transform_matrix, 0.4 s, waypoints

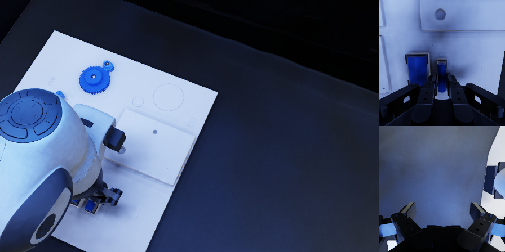R 322 -254 298, -3 0 -100, -100 0 3, 85. L 314 206 53, -1 0 -100, -8 -100 0, 14. Camera 196 -13 787, 37 13 -92, 33 -94 0
right matrix: 0.001 -1.000 -0.031 0.322 -1.000 -0.001 -0.001 -0.254 0.001 0.031 -1.000 0.298; gripper: 0.085
left matrix: 0.997 -0.076 -0.009 0.314 -0.076 -0.997 -0.002 0.206 -0.009 0.003 -1.000 0.053; gripper: 0.014

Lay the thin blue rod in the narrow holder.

left matrix: 0.997 -0.072 -0.004 0.316 -0.072 -0.997 -0.003 0.206 -0.004 0.003 -1.000 0.045; gripper: 0.000
